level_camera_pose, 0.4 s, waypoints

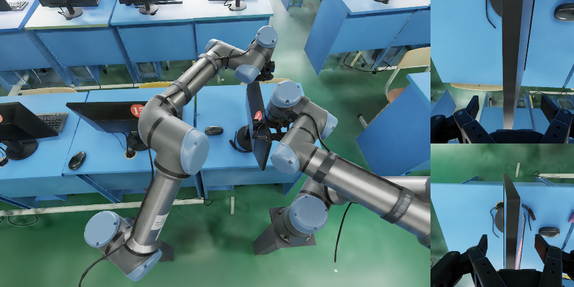R 199 756 514, 4 96 26, -100 6 -7, 70. L 179 756 823, 3 92 38, -100 6 -6, 88. Camera 1091, -2 86 51, 100 2 0
R550689378504596526400506493070 L545689456503592538400506494088

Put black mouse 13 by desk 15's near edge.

R550677377503596526400505493088 L535679450500593537403509478088
